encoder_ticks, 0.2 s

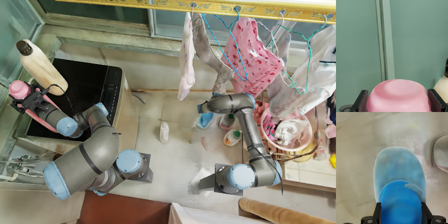R joints -75 -188 -62 -21 92 33, 661 -231 325, -1 1 -100, -32 -95 -1, 50. L joints 134 -92 137 -228 -71 3, 216 787 1280, 47 88 7, 88 -47 -5, 77. Camera -128 62 2103, 37 5 -93, 14 -99 0
1191,-87,1338,1811,3092,2424,50,3573,1004,3607,-549,1238,2087,77

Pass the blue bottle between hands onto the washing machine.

1191,-73,1320,1815,3092,2424,10,3573,1005,3607,-552,1238,2087,88
